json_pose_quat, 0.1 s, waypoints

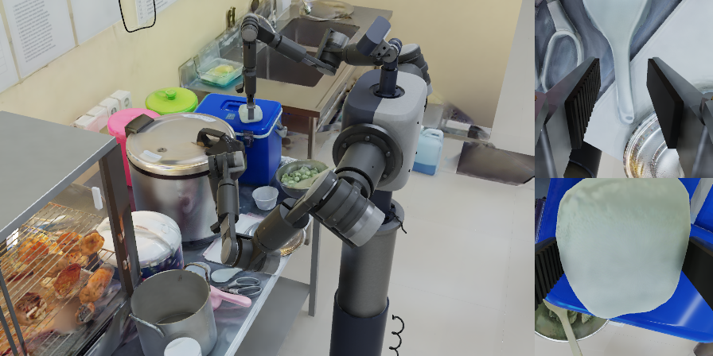R 576 -430 319, 6 -14 -99, 43 -89 16, 72. L 415 86 96, -16 -3 -99, 58 -81 -7, 33. Camera -258 1454 1426, 31 -76 -56, -93 -38 0
{"right": {"position": [0.576, -0.430, 0.319], "rotation": [0.077, 0.972, 0.220, 0.016], "gripper": 0.072}, "left": {"position": [0.415, 0.086, 0.096], "rotation": [0.012, -0.948, -0.306, 0.082], "gripper": 0.033}}

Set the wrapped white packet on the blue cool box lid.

{"right": {"position": [0.570, -0.430, 0.337], "rotation": [0.079, 0.972, 0.219, 0.014], "gripper": 0.074}, "left": {"position": [0.397, 0.072, 0.068], "rotation": [0.011, -0.948, -0.306, 0.085], "gripper": 0.034}}
